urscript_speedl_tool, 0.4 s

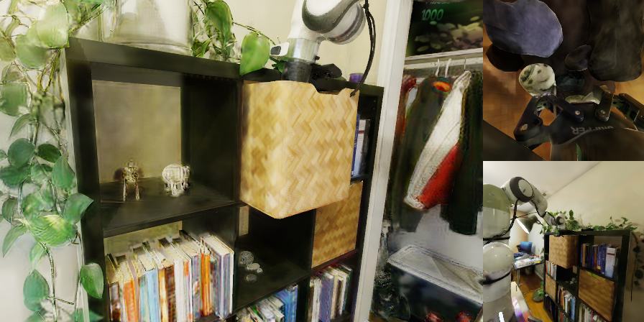R 123 33 742, -15 99 7, 20 10 -98, 88. Camera 257, 1 19 98, 100 -3 0

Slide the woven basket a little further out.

speedl(in_tool([0.004, -0.005, -0.013, 0.00, -0.04, 0.25]), a=5)
rq_move(128)
